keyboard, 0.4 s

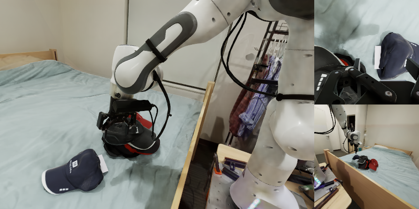R -124 401 519, -9 99 -13, -80 -15 -58, 87. Camera 589, 4 43 90, 99 -10 0

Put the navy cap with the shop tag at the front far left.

> a32 f21 w4 k1 e6 j3
